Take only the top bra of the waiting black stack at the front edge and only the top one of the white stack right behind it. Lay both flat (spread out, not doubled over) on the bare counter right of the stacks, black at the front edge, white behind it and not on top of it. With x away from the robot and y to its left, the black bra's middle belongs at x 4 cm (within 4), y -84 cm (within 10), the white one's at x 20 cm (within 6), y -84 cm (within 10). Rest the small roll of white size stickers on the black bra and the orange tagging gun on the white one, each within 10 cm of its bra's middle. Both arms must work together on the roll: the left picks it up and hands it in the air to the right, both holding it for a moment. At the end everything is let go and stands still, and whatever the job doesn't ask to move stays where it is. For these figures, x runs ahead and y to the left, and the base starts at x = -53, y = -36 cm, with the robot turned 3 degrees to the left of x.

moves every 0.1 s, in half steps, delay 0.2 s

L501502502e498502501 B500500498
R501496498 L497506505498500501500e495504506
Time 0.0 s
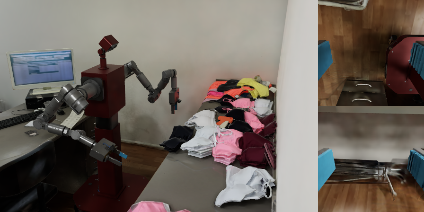C520 R452710614589537473472499404074e324672658 L528707795503600500471501404074e493678822 E500543

R501496498 L497508511497498503500e493506511
L497512518494494506500e490508514
L497516524491494505500e484512517
L495520531491492505500e480516523
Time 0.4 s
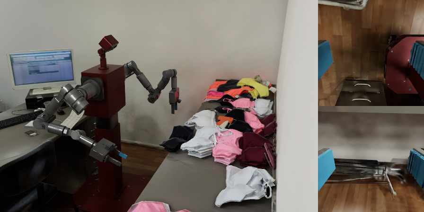C520 R452710614589537473472499404074e324672658 L528708798502600497473498404074e492679824 E500543

L493522540490490507500e478516525
L493522546487490506500e475516528
L492522550487488504500e470518532
L490522557487486504500e469518535
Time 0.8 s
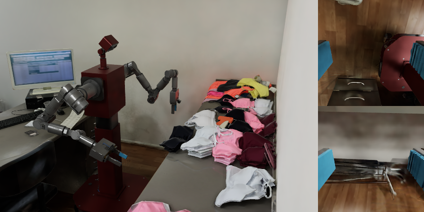C520 R451710614589537473471499404074e324672658 L527712806498599489479489403074e488682829 E500543

L491522566488484502500e465516536
L490520572487484498500e461516537
L490516576486482496500e459514537
L487512581488482493500e457512538
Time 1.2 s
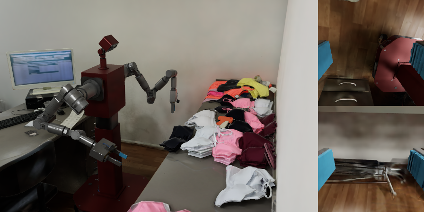C520 R451710614589537473471499404074e324672658 L526716820499598479489479403074e481685836 E500543

L487508588491482490500e457510538
L486504592492482488500e455508539
L483498597493482485500e455506539
L483492601497482482500e455504537
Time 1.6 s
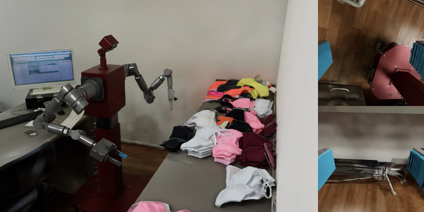C520 R451710614589537473471499404074e324672658 L523718838509595472500471404074e472687844 E500543

L481484602500482479500e456502534
L479476603501482477500e458500534
L477470603505484475500e459496531
L475464604509484474500e461494531
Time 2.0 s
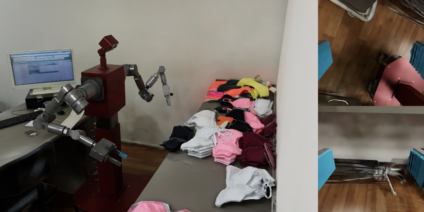C520 R451710614589537473471499404074e324672659 L519715860527592473508469405074e463687852 E500543

L474458600511486474500e463492530
L472450594513488475500e465490529
L471446590515488474500e468490526
L472444586517490474500e472490523
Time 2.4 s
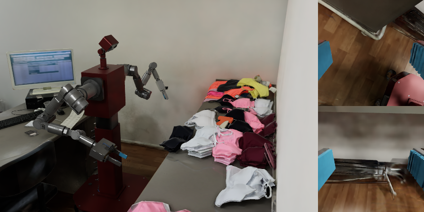C520 R451710614589537473471499404074e324672659 L513706881547587483513475404074e455686857 E500543

L471442578518492476500e473490523
L471440569518492478500e477490520
L473440563519494480500e478490517
L475442554519494480500e482490516
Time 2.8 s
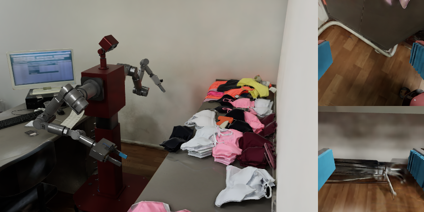C520 R451710614589537473471499404074e324672659 L507694898563578498515485402074e450684862 E500543

L476446545518496482500e485492513
L478452538516496485500e487492512
L482460531513496488500e488494510
L486468523510498491500e492494509
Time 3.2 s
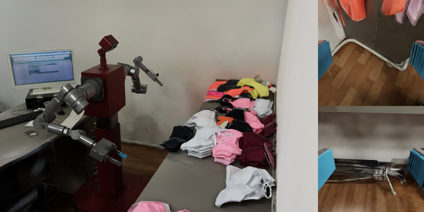C520 R451710614589537473471499404074e324672659 L502682908573568509517495402074e447682865 E500543

L490476516508500493500e494494506
L495486510505500496500e497498503
L499496502e498498501
hold
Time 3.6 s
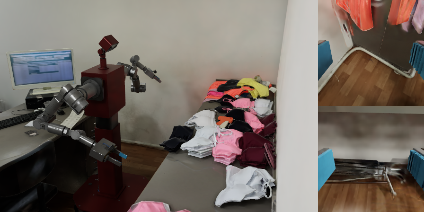C520 R451710614589537473471499404074e324672658 L499677912576563514518500402074e446681866 E500543

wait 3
Re499500498
R497502497e497498490
R495502489e494498479
R495500483501498502500e490496466
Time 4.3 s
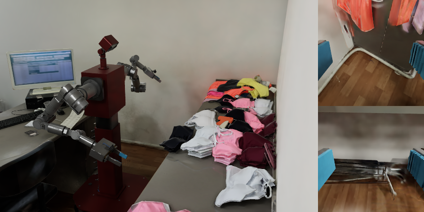C520 R452709614589537473471500404074e323672657 L499677912576563514518500402074e445681867 E500543

R493500477501496502500e488494453
R491498471502496501500e486490446
R492496467503496503500e487486435
R495492462e486482427
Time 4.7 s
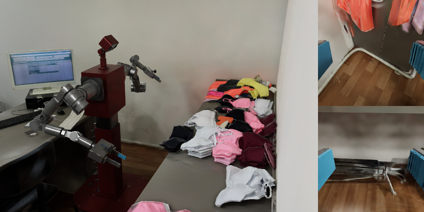C520 R450710609589538475473500404074e321670648 L499677912576563514518500402074e445681867 E500543

R496488459501496502500e488476420
R499484456501494502500e492470412
R505478455503496503500e497464407
R509470455502494501500e502458403
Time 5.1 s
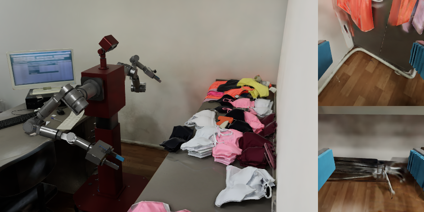C520 R449707600589540478475503403074e319665632 L499677912576563514518500402074e445681867 E500543

R516464455502494501500e508450402
R523460458501494502500e518444401
R529452464502494501500e524438401
R535448471502492501500e532432405
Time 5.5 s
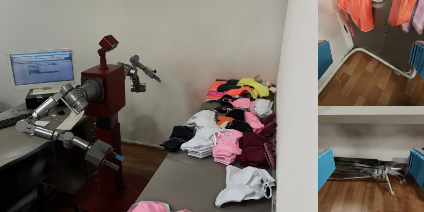C520 R452700591589541482478506403074e321655612 L499677912576563514518500402074e445681867 E500543

R543444476504490501500e541426408
R550440487504490501500e549422414
R556436498504490501500e558420422
R559436507506490500500e564418430
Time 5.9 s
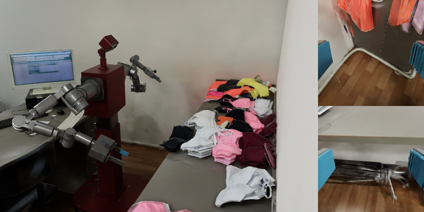C520 R461688586590542489484509402074e329641593 L500677912576563514518500402074e445681867 E500543

R561438521506490500500e569416439
R562440533506488500500e575416450
R563442542507486502500e578418460
R560448553507486502500e581420469
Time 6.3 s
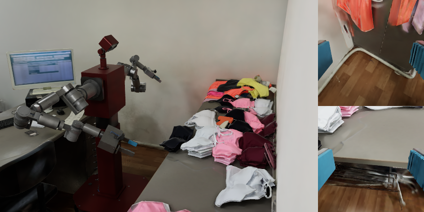C520 R474674589591542498490516402074e343624580 L500677912576563514518500402074e446681867 E500543

R557452562509488501500e581424477
R554458567507486504500e581430486
R549466573508488506500e580434494
R544466575507488504500e576436502
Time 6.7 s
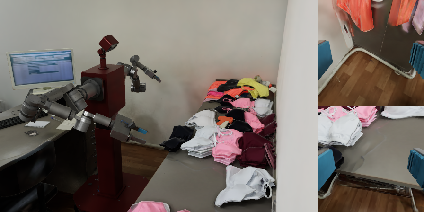C520 R486664602589544509499523403074e360608575 L500677912576563514518500402074e446681866 E500543

R536474577508488506500e569444508
R530478572506490505500e564452512
R527484567507492504500e558460514
R521488563506490505500e550466514
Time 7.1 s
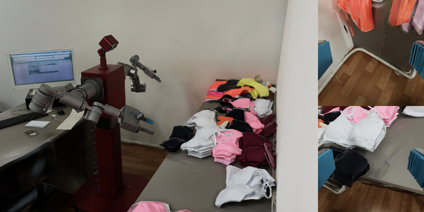C520 R494658616587546518505529404074e374597576 L500677912576563514518500402074e446681866 E500543

R514492554506492505500e541472512
R511494543506494505500e531478512
R507496531e524484509
R503498518e514492506
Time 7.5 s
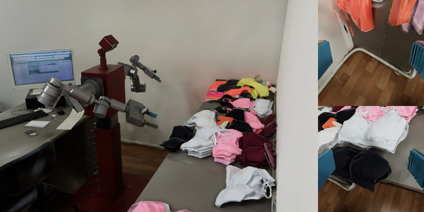C520 R497656628584548525509534406074e383590578 L500677912576563514518500402074e446681866 E500543

R500500506e505498503
hold
hold
hold
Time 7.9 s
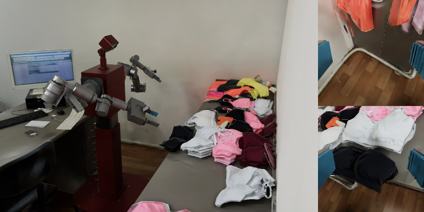C520 R498655630584548526509534406074e386589578 L500677912576563514518500402074e446681866 E500543

hold
B504496498
B507492496
B510489495
B512486495
B512486494
B512486494
B512486494
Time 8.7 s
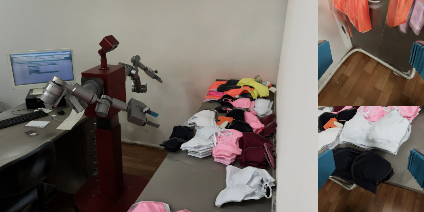C520 R499655626584548525508534406074e386589576 L503677907577563513517500401074e449681863 E500543

B513486494
B513486494
B513486494
B512486494
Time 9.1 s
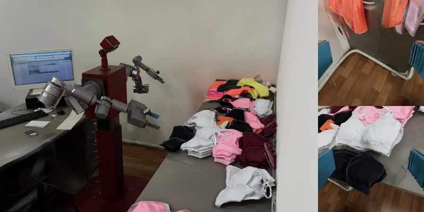C520 R499655620584548524507534406074e386589571 L507677902577563512516500401074e452681858 E500543

B512486494
B512486494
B512486494
B513486494
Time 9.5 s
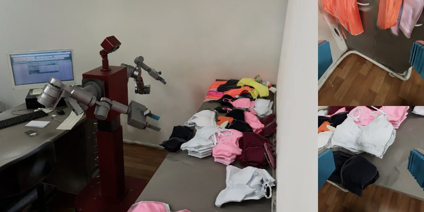C520 R500655615585548523506534406074e386589567 L512677896577563511515500401074e456681853 E500543

B513486494
B513486494
B512486494
B512486494
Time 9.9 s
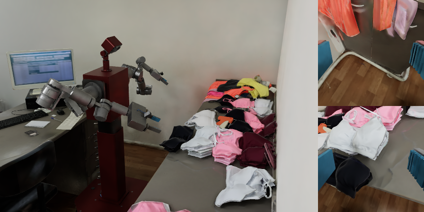C520 R501655609585548522505534406074e386589563 L516677890577563510513500401074e460681848 E500543

B512486494
B512486494
B513486494
B513486494
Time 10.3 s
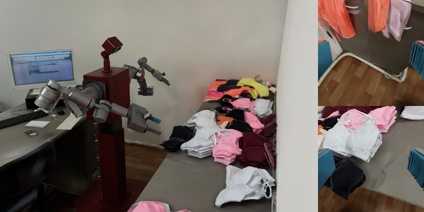C520 R501655604585548521504534406074e386589559 L520677885577563509512500401074e463681843 E500543

B513486494
B512486494
B512486494
B512486494
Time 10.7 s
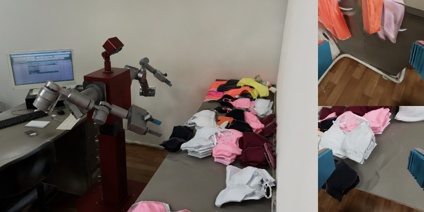C520 R502655598585548520502534406074e386589555 L524677879577563508511500401074e467681838 E500543

B512487494
B513486494
B513486494
B513486494
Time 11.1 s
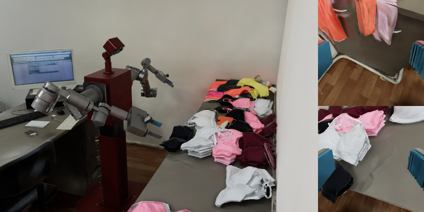C520 R502655593586548519501534406074e386589551 L528677873577563507510500400074e470681833 E500543

B512486494
B512486494
B512486494
B512486494
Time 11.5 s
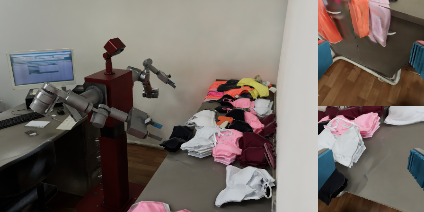C520 R503655587586548517500534406074e386589547 L532677867577563506508500400074e474681828 E500543

B513486494
B513486494
B513486494
B513486494
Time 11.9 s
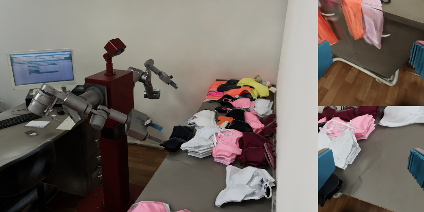C520 R503655582586548516499534406074e386589543 L535677862578563505507500400074e477681822 E500543

B512486494
B512486494
B512486494
B512487494
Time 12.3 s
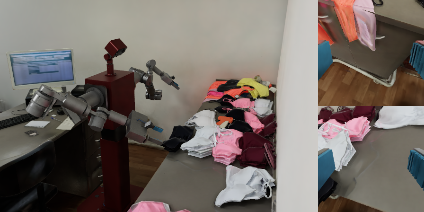C520 R503655576586548515498534406074e386589539 L539677856578563504506500400074e480681817 E500543

B513487494
B513487494
B513486494
B512486494
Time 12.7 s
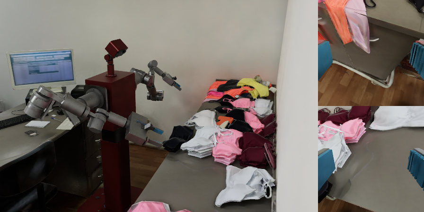C520 R504655571587548514497534406074e386589535 L543677850578563504505500400074e483681812 E500543

B512486494
B512486494
B513486494
B513486494
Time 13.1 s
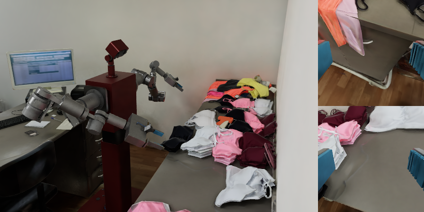C520 R504655565587548513496534406074e385589531 L546677844578563503504500400074e486681807 E500543

B513486494
B512486494
B512486494
B512486494
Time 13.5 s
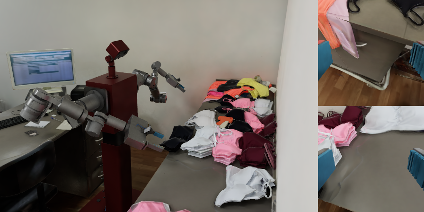C520 R504655560587548512494534406074e385589527 L550677838578563502502500400074e489681801 E500543

B513486494
B513486494
B513486494
B513486494
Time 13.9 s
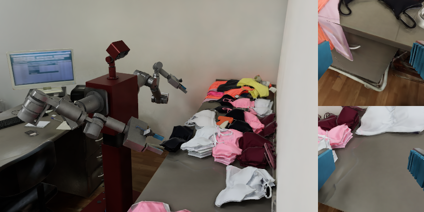C520 R504655554587548511493534406074e385589523 L553677832578563501501500400074e492681796 E500543

B512486494
B512486494
B512486494
B513486494
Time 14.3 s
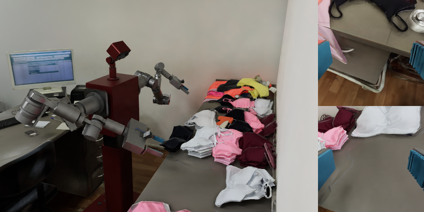C520 R504655549587548510492534406074e384589519 L557677825578563500500500400074e495681791 E500543

B513486494
B513486494
B512486494
B512486494
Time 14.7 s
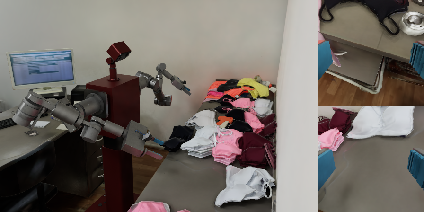C520 R504655543587548509491534406074e384589515 L560677819578563499499500400074e498681785 E500543

B512487494
B513487494
B513487494
B513486494
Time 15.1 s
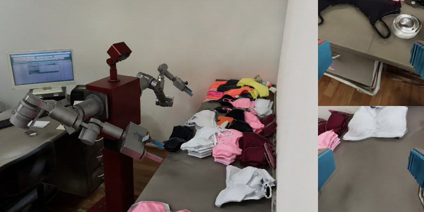C520 R503655538587548508490534407074e383589510 L563677813578563498497500400074e501681780 E500543

B513486494
B512486494
B512486494
B512486494
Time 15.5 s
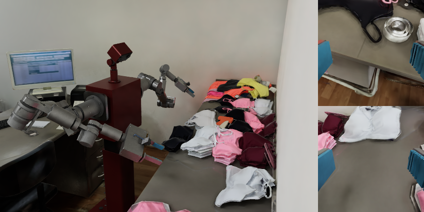C520 R503655532587548507489534407074e383589507 L566677807578563497496500400074e504681774 E500543

B513486494
B513486494
B510490495
B506494497
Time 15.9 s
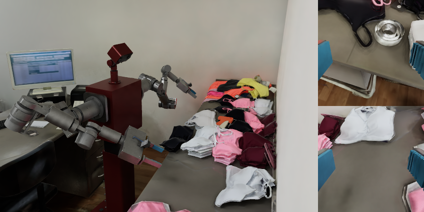C520 R503655527587548506487534407074e382589503 L569677800578563496495500400074e506681769 E500543

hold
hold
hold
hold
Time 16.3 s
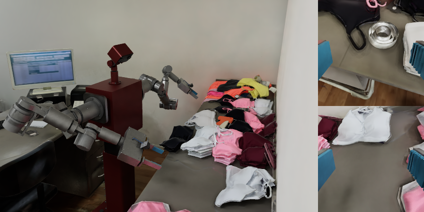C520 R503655525588548505487534407074e383589501 L571677798578563495494500400074e507681767 E500543

R506504506501498502500e509498499
R515514521503496505500e530492499
R527528542506492510500e558486500
R537542566509488516500e587486502
R544554595511484519500e611490507
R545564624517482520500e628498513
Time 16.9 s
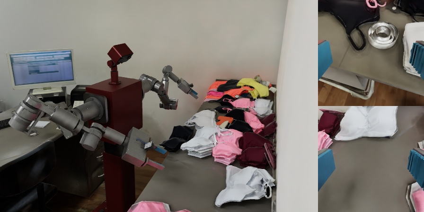C520 R508661533584554512489537408074e395587502 L571677798578563495494500400074e508681767 E500543

R540570650522480522500e640512521
R531572674526478524500e644526531
R519570693527478526500e642540539
R504562700530478527500e632550547
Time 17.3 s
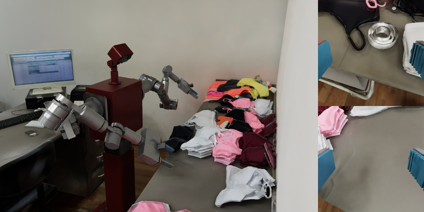C520 R517675563571563532494551414074e421589506 L571677798578563495494500400074e508681766 E500543

R489550697534480526500e614556551
R476534684529482522500e596556552
R472522656525486518500e575548549
R475512619521490516500e553540538
